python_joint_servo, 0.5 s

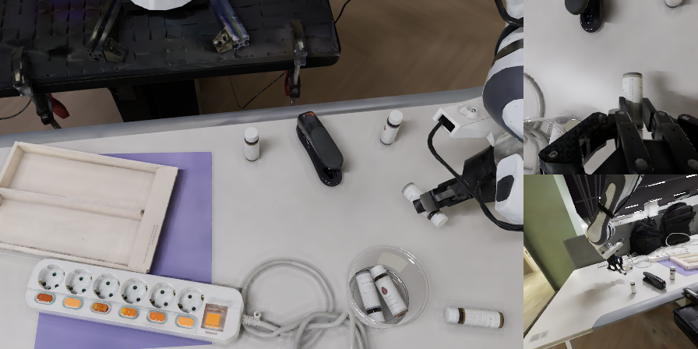R joints 32 51 11 -85 -21 113 35, 483 367 67, -16 -38 -91, -32 89 -32, 23. Camera 763 73 788, -45 6 -89, 14 99 0
arm.servo_j([0.565, 0.895, 0.197, -1.489, -0.365, 1.974, 0.617])
arm.gripper.move(0.023)

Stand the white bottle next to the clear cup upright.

arm.servo_j([1.007, 0.765, -0.124, -1.766, -0.726, 2.131, 1.699])
arm.gripper.move(0.000)
